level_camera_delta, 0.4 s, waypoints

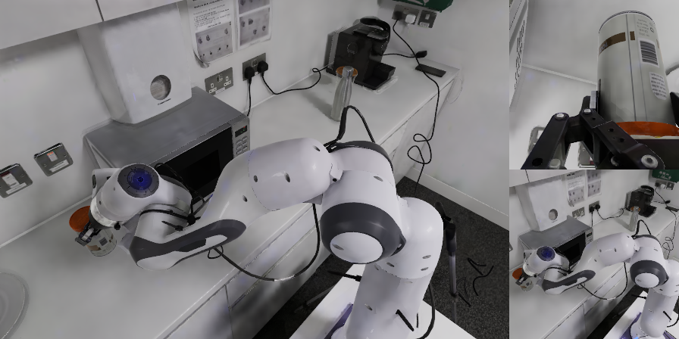R -421 667 480, -62 75 24, -33 3 -94, 72. Camera 856, 0 70 72, 100 1 0

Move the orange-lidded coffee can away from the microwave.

R391555525496492501460
